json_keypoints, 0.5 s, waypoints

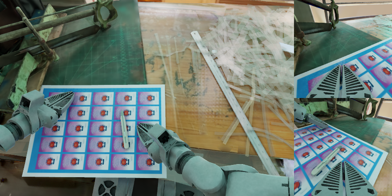R 415 32 21, 51 60 -61, 77 -64 0, 3. L 508 308 21, 74 -30 -60, -38 -92 0, 3. Camera 206 -48 802, 38 8 -92, 12 -99 -4
{"right": {"points": [353.7, -40.9, 94.6, 405.9, 39.1, 21.1, 423.7, 24.2, 21.1]}, "left": {"points": [419.2, 344.7, 92.9, 503.9, 297.5, 21.3, 512.8, 319.2, 21.4]}}

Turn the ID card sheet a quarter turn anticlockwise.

{"right": {"points": [367.1, -49.8, 92.6, 419.0, 29.7, 18.3, 436.7, 14.8, 18.4]}, "left": {"points": [422.4, 339.6, 90.7, 506.7, 292.5, 18.4, 515.5, 314.2, 18.4]}}
